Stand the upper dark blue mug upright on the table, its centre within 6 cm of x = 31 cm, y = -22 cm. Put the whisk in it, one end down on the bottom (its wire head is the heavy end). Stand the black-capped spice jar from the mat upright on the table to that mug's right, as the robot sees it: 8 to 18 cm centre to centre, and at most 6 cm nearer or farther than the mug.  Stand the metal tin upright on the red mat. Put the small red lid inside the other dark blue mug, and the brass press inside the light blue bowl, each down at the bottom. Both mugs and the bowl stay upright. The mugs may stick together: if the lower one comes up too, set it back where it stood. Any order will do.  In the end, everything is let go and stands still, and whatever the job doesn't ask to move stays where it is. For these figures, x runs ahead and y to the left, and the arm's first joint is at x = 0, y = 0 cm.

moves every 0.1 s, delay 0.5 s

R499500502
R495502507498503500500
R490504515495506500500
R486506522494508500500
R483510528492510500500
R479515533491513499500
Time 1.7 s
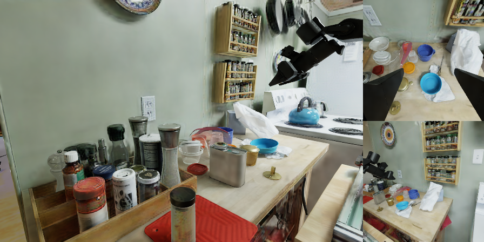C513 R590505432448563558574499567087

R476519537491514499500
R475525539491516499500
R474531540491516499500
R474536539492517499500
R475541538493517499500
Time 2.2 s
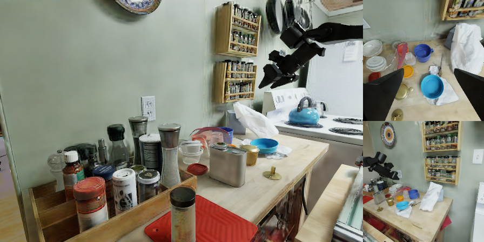C513 R584509442457569558582504557087

R477543534494517498500
R480544531495516498500
R483543526496514498500
R486539521497512499500
R490533515498510499500
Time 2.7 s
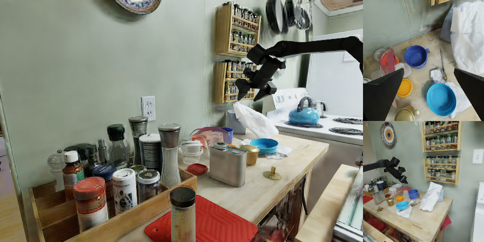C513 R571527464477580556596508528087

R493524511498508499500
R495513507499505500500
R497504503
hold
hold
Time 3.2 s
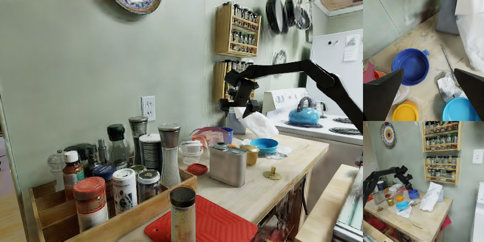C513 R564547475492584554600506506087

hold
hold
R500506501501500500464
R501511502500500500464
R503515503500500500478
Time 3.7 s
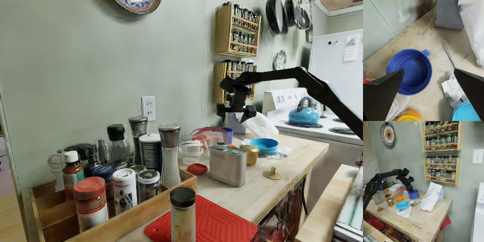C513 R563552477496585553600505500087

R502510502
R501511502500500500486
R501512502500500500478
R501514503500500500494
R501513502499500499508
R500511502
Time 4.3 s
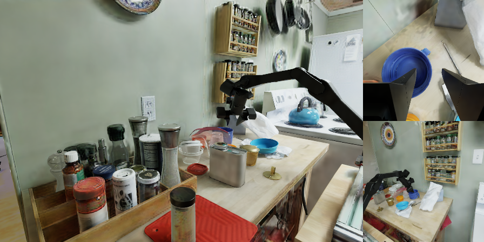C513 R564556478496584554600505500048

R500511503
R500513503
R500508501500500500471
R499503499500500500471
R500500500500500500485
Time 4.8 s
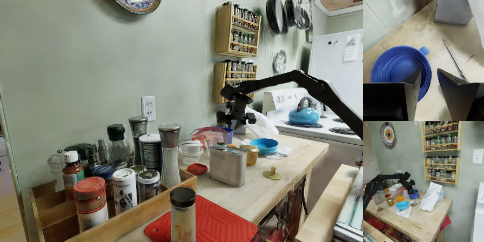C513 R564562479496584553600505499030

hold
hold
hold
R500488500
R499478499
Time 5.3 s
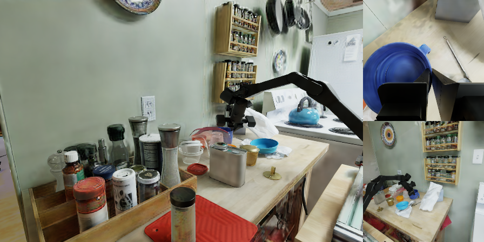C513 R564566480496584553600505500002

R500474500
R500476500
R500486500
R500496500
hold
hold
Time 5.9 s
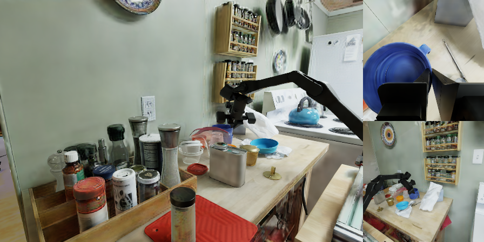C513 R564560480496584553600505500002

hold
hold
hold
hold
hold
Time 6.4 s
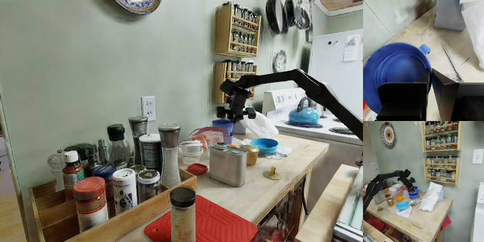C513 R564556480496584553600505500002

R508493496
R516486493
R528475489
R535469485
R539466482
R540464482
R539466483
R537468484
R528476488
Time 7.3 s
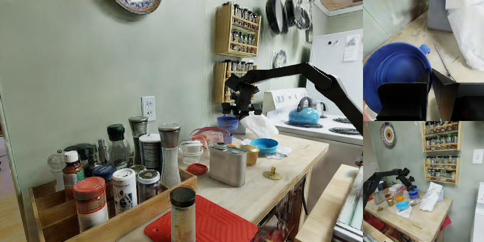C513 R571549477496584553600504500002

R520483491
R509492495
R502498498
hold
hold
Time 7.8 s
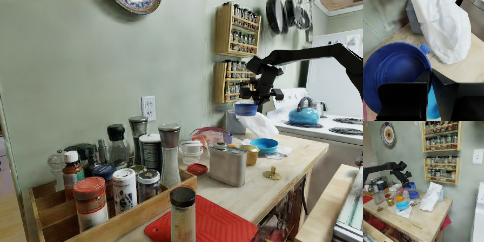C513 R590531469496584554600505499002

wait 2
R503502501
R511506505500501501499
R522513509499503501499
R533520512499504500499
R543526512499504499499
R552530511500505500499
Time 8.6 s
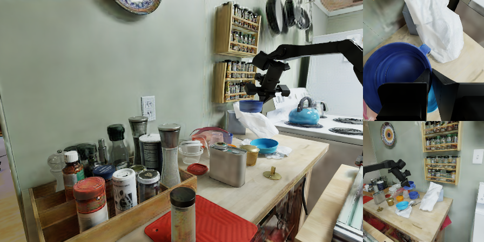C513 R594528467496584554600505500002

R558534507500505500499
R561537501500506500499
R561538495500506500499
R560538489500506500499
R557536484500505500499
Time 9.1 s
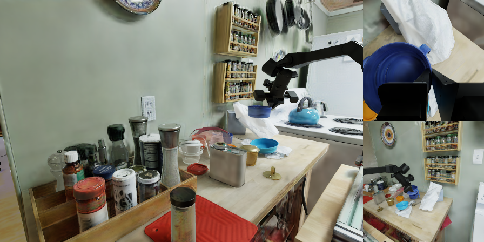C513 R609537471499585552600506494002

R550533480500505500499
R542529479501505500499
R533524480501504500499
R524518484
R513511489500501500499
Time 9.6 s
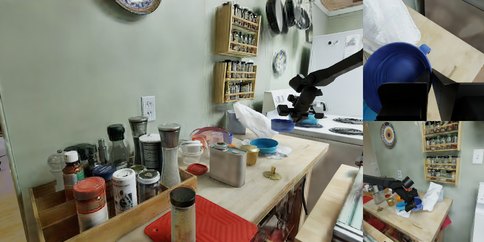C513 R639555469504585552598506483002

R505504495
hold
hold
hold
hold
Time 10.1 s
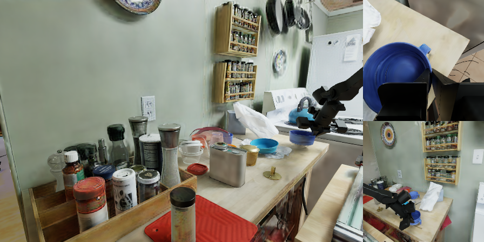C513 R657567459507585553597507477002

R501506500
R499511500
R500514500
R500513500
R500507500
R500502500
R501501500500500500535
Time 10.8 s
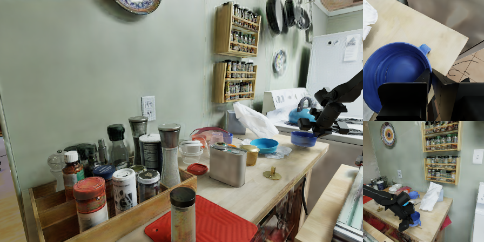C513 R657569459507585553597507476002

R500501500500500500535
R500501499500500500527
R500500499500500500506
hold
hold
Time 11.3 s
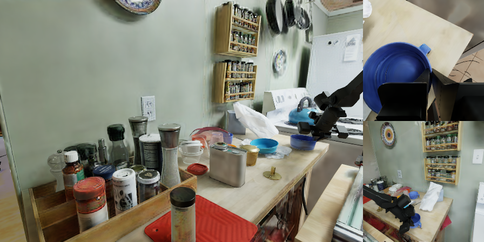C513 R657572459507584553597507477005

hold
hold
R500490500
R500482500
R497471496500500500507
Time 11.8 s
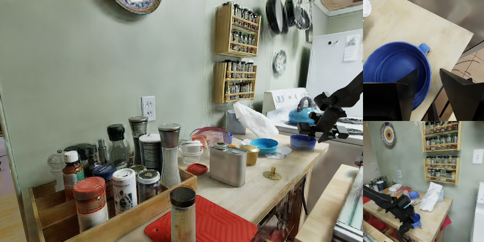C513 R657573459507584553597507477036

R493468490500500500507
R491474487500500500511
R492483486500500500506
R496493491
R498498497
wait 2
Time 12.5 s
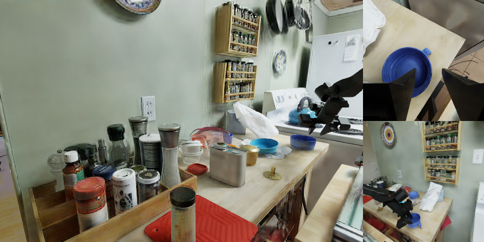C513 R656562456507584553597507477045

hold
R498500502
R491498510499498499500
R480495519498494499500
R469493527498492499500
R459495533497490498500
R449497536497488497500
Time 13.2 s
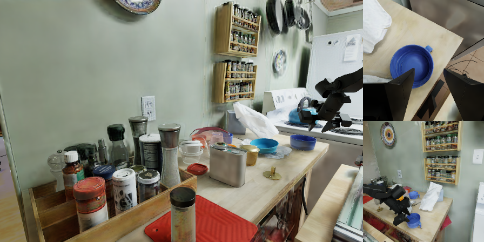C513 R654558454507584553597507477050

R440501535497487497500
R433504532497487496500
R428508527497487496500
R427512520497487496500
R430515513497488496500
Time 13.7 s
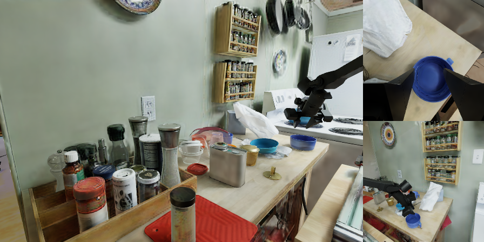C513 R640557466502586550599504489050

R435515507498489496500
R446515503498491497500
R458513499498493498500
R476508499499496499500
R491503500
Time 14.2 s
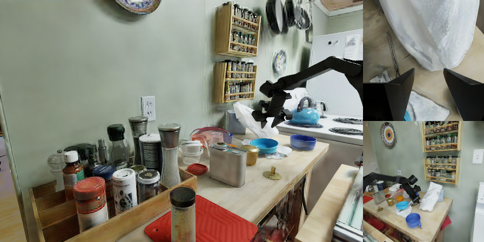C513 R606561480497589545599497512050

hold
hold
hold
hold
hold
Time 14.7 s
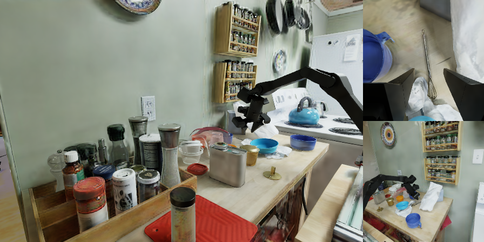C513 R585567481495591542597494525050

R499505503502498499484
R499511506503497497484
R499512506504496497495
R499512507503497497492
R498513507503497498484
R498513507503497498500
R500509505
R499508504
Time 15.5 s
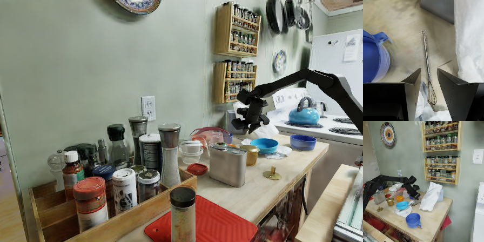C513 R585570482496589545596491527031

R499511506
R500510505
R500505503
R499501502
R499502502
